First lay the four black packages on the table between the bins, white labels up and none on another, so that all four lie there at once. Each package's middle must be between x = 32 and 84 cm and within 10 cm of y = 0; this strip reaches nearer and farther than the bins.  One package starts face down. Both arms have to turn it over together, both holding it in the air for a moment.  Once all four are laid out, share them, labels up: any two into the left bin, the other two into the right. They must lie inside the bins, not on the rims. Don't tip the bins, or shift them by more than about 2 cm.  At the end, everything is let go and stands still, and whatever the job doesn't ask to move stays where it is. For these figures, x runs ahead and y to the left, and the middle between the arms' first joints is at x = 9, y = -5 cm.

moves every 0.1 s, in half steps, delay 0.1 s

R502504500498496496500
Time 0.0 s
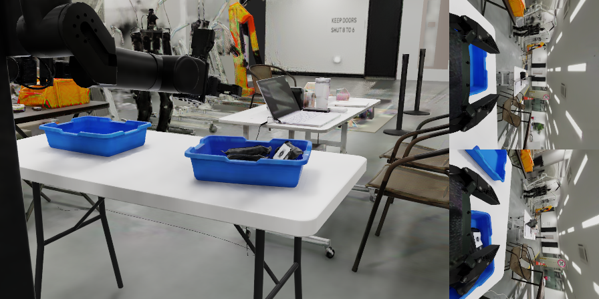C514 R499535563528525593595505470104e435495437 L399525619552511585585500448104e327496494

R504506498495492492500
R510512497489484485500e572496469
R514516497486480479500e597490463
R512518495484476473492
R510520497484474475492
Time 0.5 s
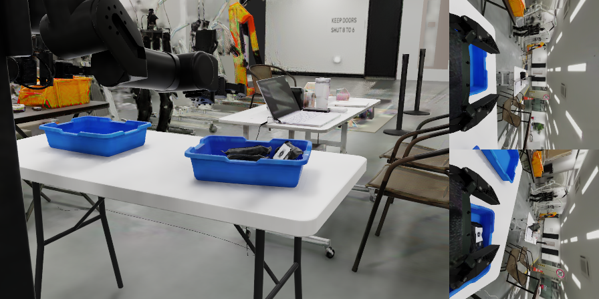C514 R501538562521529593598492481103e447494432 L399525619552511585585500448103e327496494

R512520497484474475490e583484484
R516518497484476473494e581482488
R514520495484476473493
R512518495484476475495
R514520495484476475493
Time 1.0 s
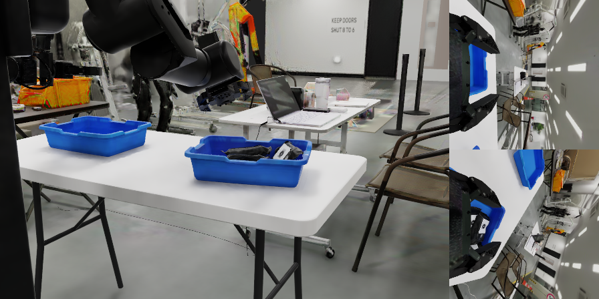C514 R504543561508539592595469504091e465490429 L399525619552511585585500448103e327496494

R514518497484474475495
R514520497484474475494
R516518497484476475495
R514520497484476475493
R514518497484476475495
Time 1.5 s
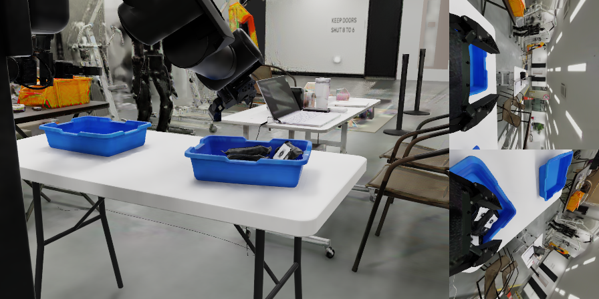C514 R507548560499551586583452530083e478486431 L399525619552511585585500448103e327496494

R514518497484476475494
R516518497484474473500
R516518495484474473493
R516518495484476475495
R514518495484476475493
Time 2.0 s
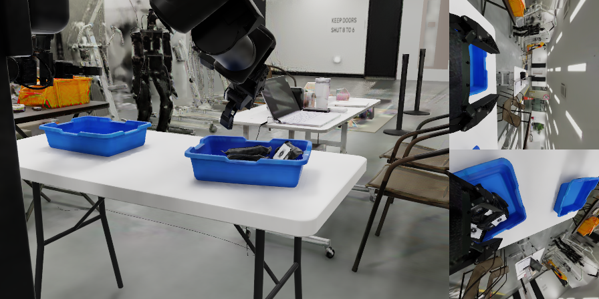C514 R511553558494564577561441553074e489482434 L399525619552511585585500448103e327496494

R516518497484476475495
R516518497484476477493
R514516499486478479495
R510510499491486485500
R508508499491488487500
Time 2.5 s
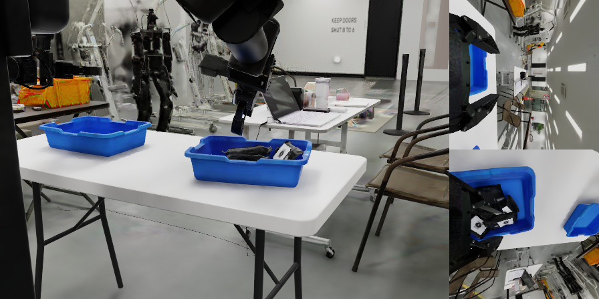C514 R514557557494574567537440570066e497478438 L399525619552511585585500448103e327496494

R508510497489486485500
R510510497491486485500
R508508499493488486495
R508510497491488489495
R504504500496492494500
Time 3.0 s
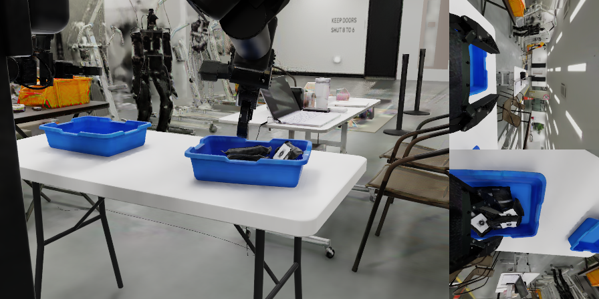C514 R516560556496580560522442578063e500477441 L399525619552511585585500448103e327496494

R504500500
hold
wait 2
R502512504
R503522508
R503536518
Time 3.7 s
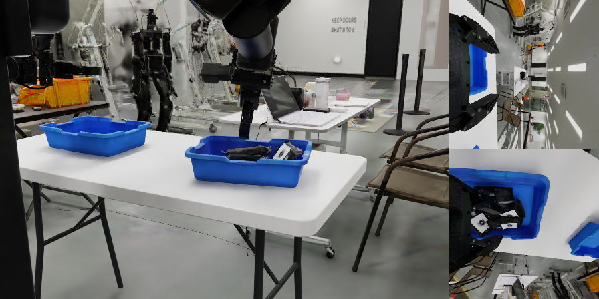C514 R517562556496581559519443580061e501477443 L399525619552511585585500448103e327496494

R504544524
R504540522
R503530518
R506530522
R506534526
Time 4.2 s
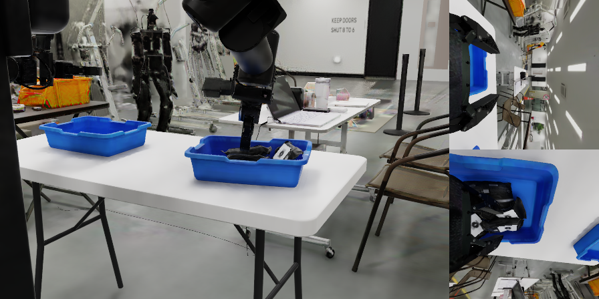C514 R518571560496581559519443580061e499482450 L399525619552511585585500448103e327496494

R506528526
R506522522
R501518516
R501516512
R501510510
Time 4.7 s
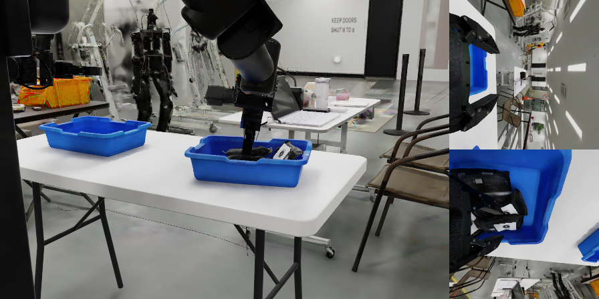C514 R519576566496580560519442579061e498485457 L399525619552511585585500448103e327496494

R501502512
R501490510
R501482510
R503478510
R505480508
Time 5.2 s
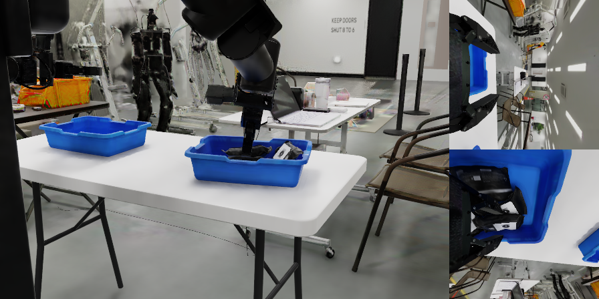C514 R519575567496581559519443580061e498485459 L399525619552511585585500448103e327496494

R504500506500502500490
R502520506500502500490
R502532506500500500482
R500534506500500500486
R500522502500500500460
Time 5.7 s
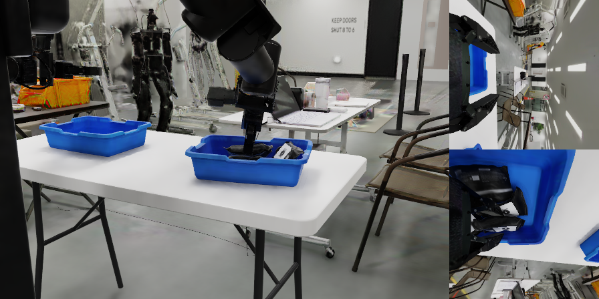C514 R520578569496580559519442579047e498486461 L399525619552511585585500448103e327496494

R496512498500500500466
R496504498498500500475
R496506498498500500477
R496506498498500500477
R496504498498498500477
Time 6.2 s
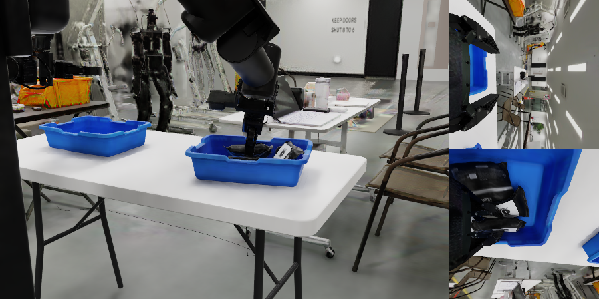C514 R520579569497580559520442579033e497486462 L399525619552511585585500448103e327496494

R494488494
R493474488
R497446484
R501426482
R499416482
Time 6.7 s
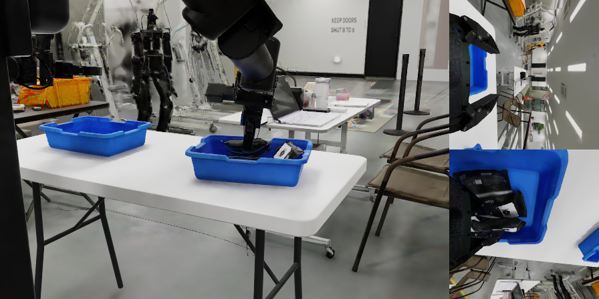C514 R519573567496581558519443580027e498484457 L399525619552511585585500448103e327496494

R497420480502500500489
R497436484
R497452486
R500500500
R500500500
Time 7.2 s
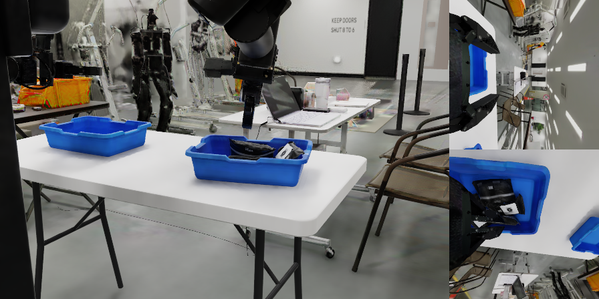C514 R518559563496581559519443580010e501479448 L399525619552511585585500448103e327496494

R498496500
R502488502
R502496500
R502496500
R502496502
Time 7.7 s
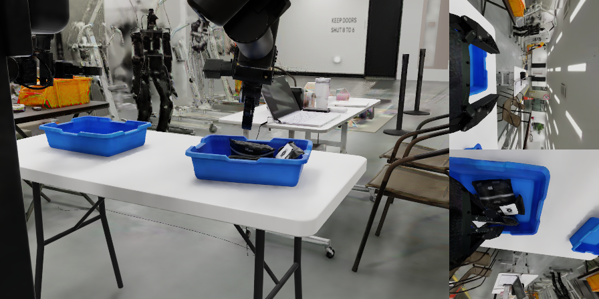C514 R518559563496581559519443580010e501479448 L399525619552511585585500448103e327496494

R502494502
R502496502
hold
hold
hold
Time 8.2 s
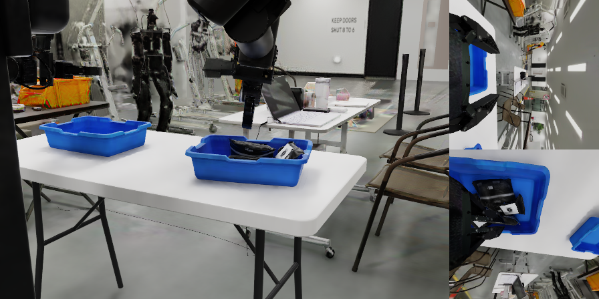C514 R518558563496581559519443580010e501479448 L399525619552511585585500448103e327496494

R500504494500500500525
R499506490500500500525
R499508488500502500519
R497506488500500500532
R497506486500500500528
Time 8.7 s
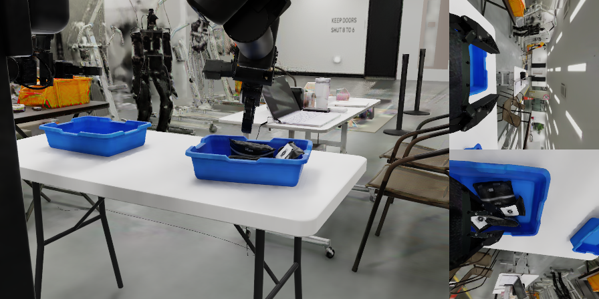C514 R518560561497581559520443580036e501478447 L399525619552511585585500448103e327496494

R497506488500500500521
R497504492500500500507
hold
hold
hold
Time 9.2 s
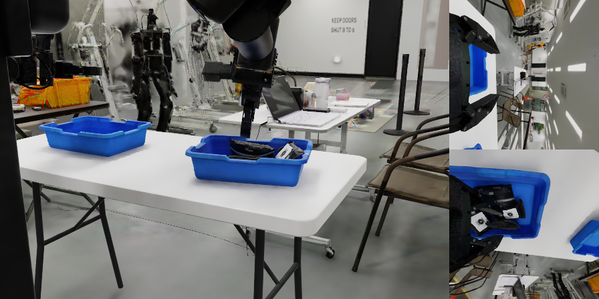C514 R518561559497581558520443580060e501478446 L399525619552511585585500448103e327496494

hold
R508510505502502500500
R519522511500504502500
R530540520498506504488
R536548529500506504488
R525552538500504504490
R511552541
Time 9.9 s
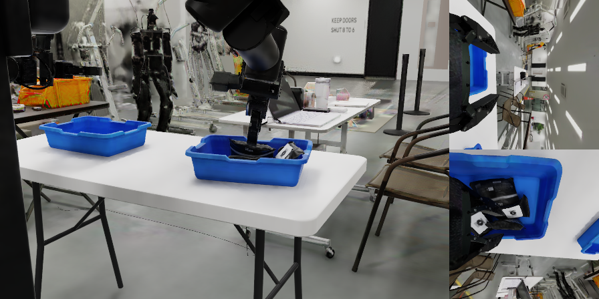C514 R523569563497581559524444579050e500482453 L399525619552511585585500448103e327496494

R499542540
R499538534
R498532528
R498526524
R499514516500500500461
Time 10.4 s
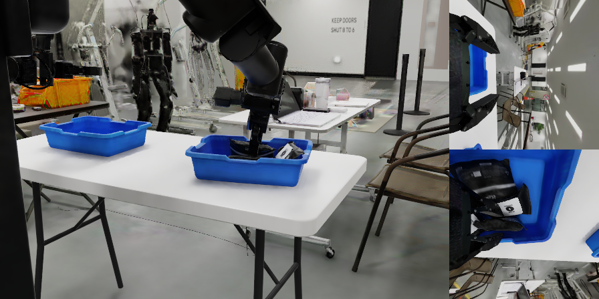C514 R524579570496581559525444579048e498486465 L399525619552511585585500448103e327496494

R499504508500500500461
R500500504502500498471
R498498502502500498482
R498500502500500500482
R498500500500500500482
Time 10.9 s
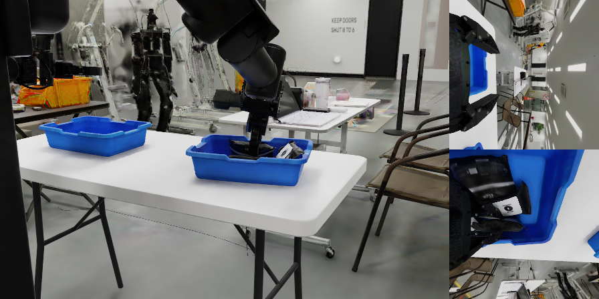C514 R524580572497581559525443579029e497487467 L399525619552511585585500448103e327496494

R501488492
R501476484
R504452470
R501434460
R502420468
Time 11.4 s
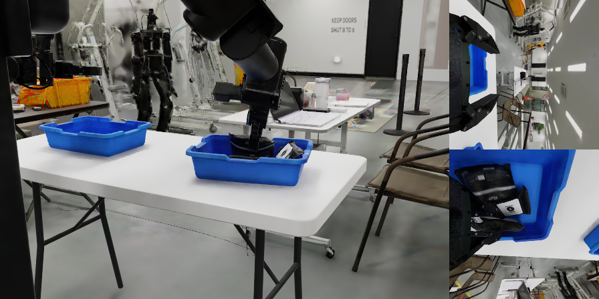C514 R524573568497580559525443578029e499485461 L399525619552511585585500448103e327496494

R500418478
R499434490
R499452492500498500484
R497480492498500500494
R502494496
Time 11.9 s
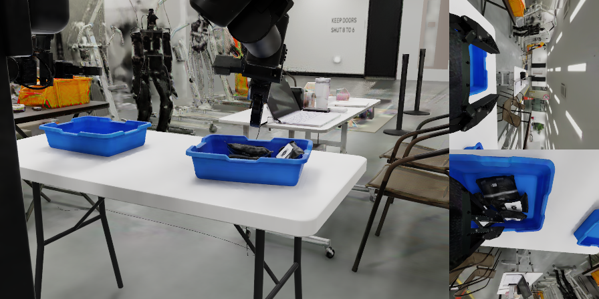C514 R524557565497580559525443578010e502479451 L399525619552511585585500448103e327496494

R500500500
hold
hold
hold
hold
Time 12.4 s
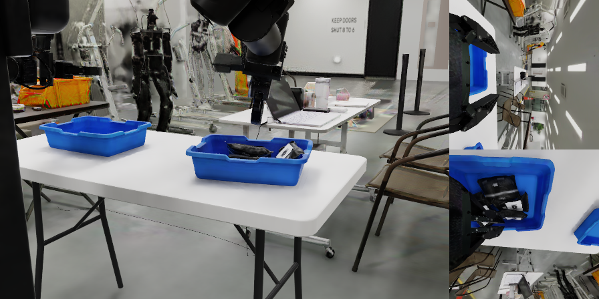C514 R524556565497581559525443579008e502479450 L399525619552511585585500448103e327496494

R492516497500500498513
R486530497498500498513
R472550496496498498534
R468560496496498496528
R470552498496498498533
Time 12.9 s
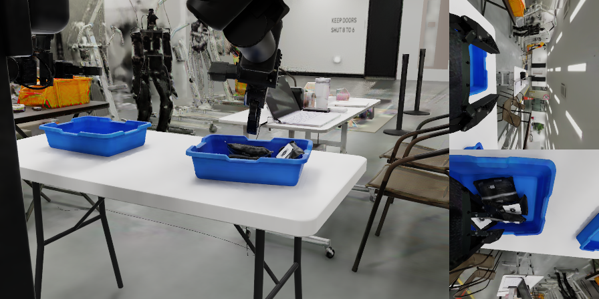C514 R521563564499582557523444580032e500481451 L399525619552511585585500448103e327496494

R476542498496498498520
R495538512500500498512
R502544522
R506534526
R506520528
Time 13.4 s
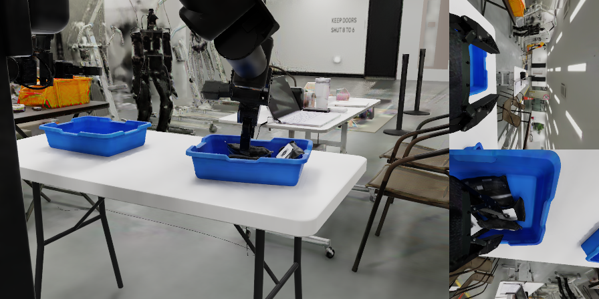C514 R518575566499583556522446581058e497485457 L399525619552511585585500448103e327496494

R506508528498500500500
R506506524494500502500
R506498522490498503500
R506492522486500503500
R504490522486500505494
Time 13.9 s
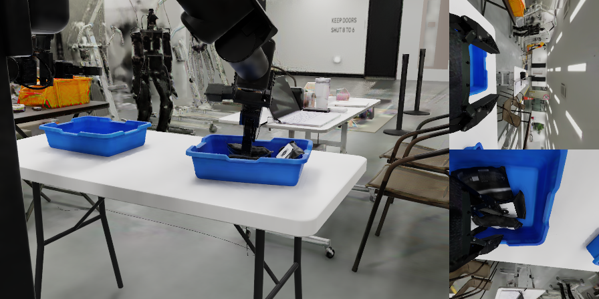C514 R520577571498587550523452585058e497487465 L399525619552511585585500448103e327496494

R503492520484500505494
R505504512486500503490
R503510512492500503493
R501516508496500502492
R500514506498500502494
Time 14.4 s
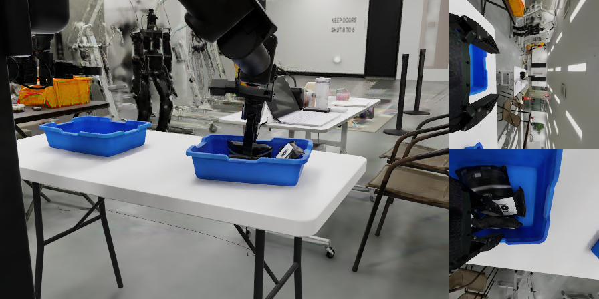C514 R520578573495591540524462589048e498486474 L399525619552511585585500448103e327496494

R500512506
R502508506
R502508506
R503510508
R501508508
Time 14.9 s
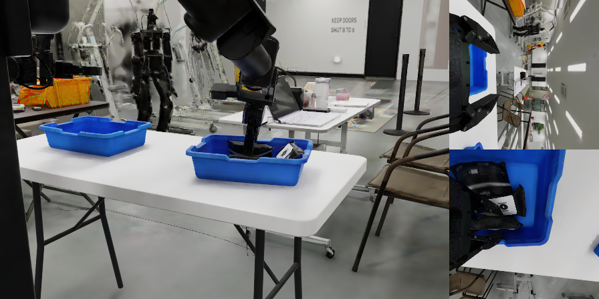C514 R521581574494592539524463590044e497486478 L399525619552511585585500448103e327496494

R500502506
hold
hold
hold
R500502500502500498491
R498504496502500498491
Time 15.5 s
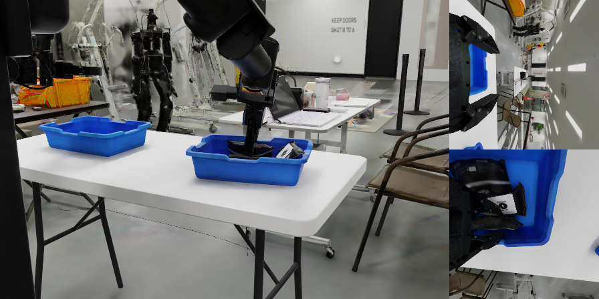C514 R521582575495592540524463590043e497486479 L399525619552511585585500448103e327496494

R498504494500500500468
R500502496498500500472
R500502498498500500478
R500502498500500500481
R500502498500500500481
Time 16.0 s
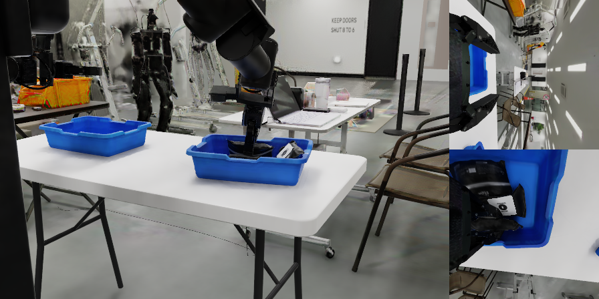C514 R520582575495592540524462589029e497486478 L399525619552511585585500448103e327496494

R500502496500500500481
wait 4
R500494496
R500486496
R502480496
R502476498
R502486500
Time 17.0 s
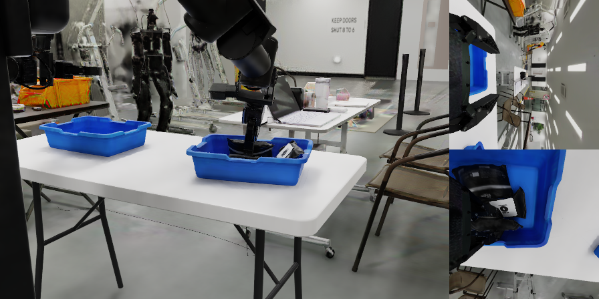C514 R520580573495592540524463590029e497486476 L399525619552511585585500448103e327496494

R500494502
R498496502
R498496502
R500496504
R502498504
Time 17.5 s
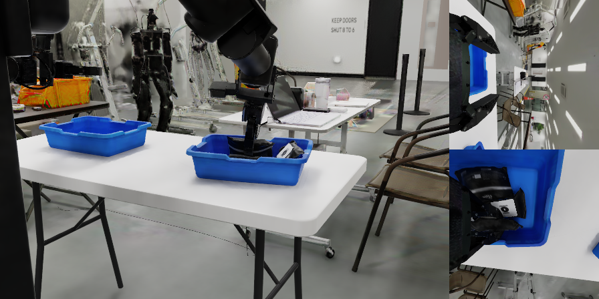C514 R520579573495592540524462590029e498486475 L399525619552511585585500448103e327496494

R502498502
hold
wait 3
R500480498
R500462496
R503436490
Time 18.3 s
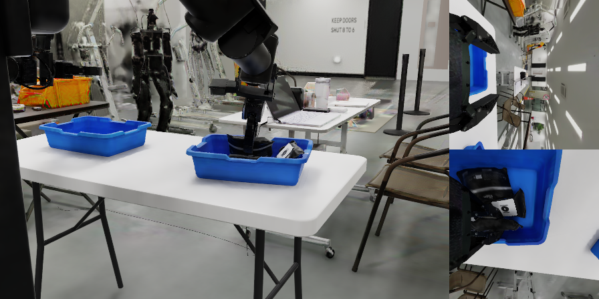C514 R520576573495592540524462590029e498486473 L399525619552511585585500448103e327496494

R503420484
R486416495504502500490
R464424507508504497490
R441458520510504497490
R434488529512506497490
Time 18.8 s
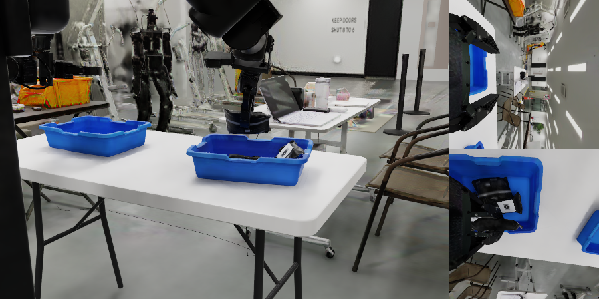C514 R517558573497590543526459588029e500484465 L399525619552511585585500448103e327496494

R426504534512506499490
R449506518508502501490
R453504520508502499490
R450502528510506497490
R424504536512506499490
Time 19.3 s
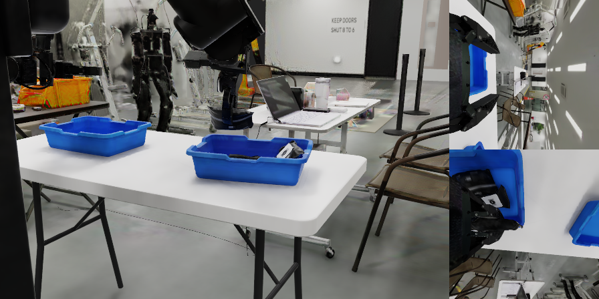C514 R504557580501586551529451582029e493490464 L399525619552511585585500448103e327496494

R450504522508504499490
R451504522508504499490
R448502530510506497490
R424504534512504499490
R449502520508502499490
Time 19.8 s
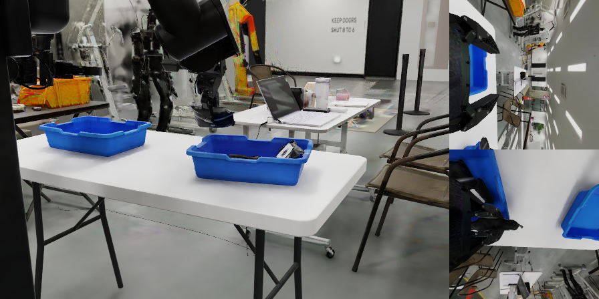C514 R491557588505581559532443576029e484495466 L399525619552511585585500448103e327496494

R453504520506504500490
R448502530510506497490
R424504536512506499490
R453506520506504500490
R453506520506504500490
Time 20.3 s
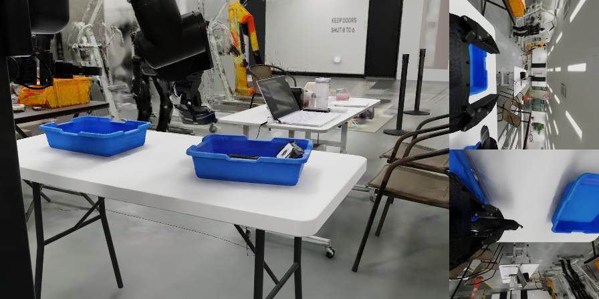C514 R478557595509576565534436569029e474500469 L399525619552511585585500448103e327496494

R452504528510506497490
R424504534512504499490
R453506520506504500490
R453506520506504500490e484502521
R450504528510506497490e480502528
